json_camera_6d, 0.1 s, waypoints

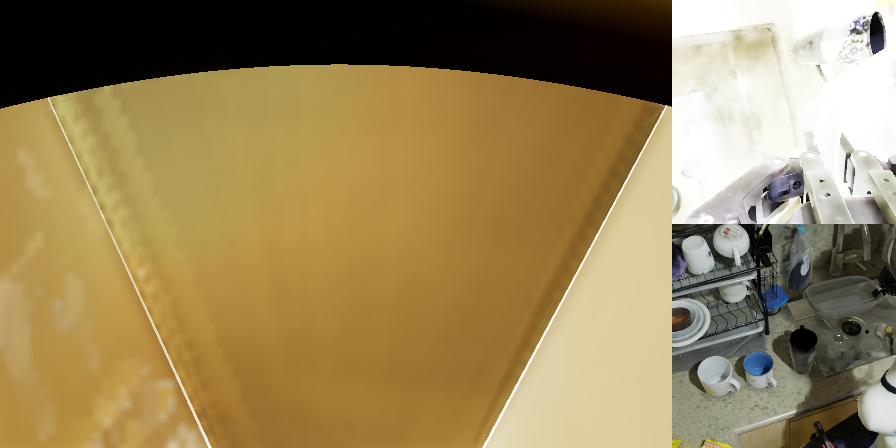R -38 166 1589, -7 99 -16, -28 -17 -95, 17. Camera 1510, 0 -77 -64
{"arm": {"position": [-0.038, 0.166, 1.589], "rotation": [0.958, 0.022, -0.285, -0.277, -0.170, -0.946], "gripper": 0.017}}

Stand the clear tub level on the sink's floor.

{"arm": {"position": [-0.038, 0.187, 1.658], "rotation": [0.973, -0.017, -0.230, -0.229, -0.172, -0.958], "gripper": 0.000}}
